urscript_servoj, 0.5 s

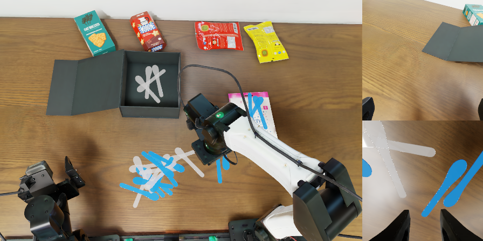R joints 32 92 60 -61 0 7, 221 -117 88, -4 -3 -100, 43 -90 1, 28. L joints 11 1 7 -29 -3 -7, 211 304 135, 89 25 -39, 30 -95 8, 90. Camera 31 45 924, 33 -10 -94, -11 -99 7
servoj([0.5635, 1.5982, 1.0498, -1.0675, 0.0040, 0.1195]) # right
rq_move(176) # right
servoj([0.1843, 0.0162, 0.1185, -0.5087, -0.0602, -0.1242]) # left
rq_move(0) # left

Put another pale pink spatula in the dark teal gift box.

servoj([0.7116, 1.7084, 1.1653, -1.0520, 0.0009, 0.0422]) # right
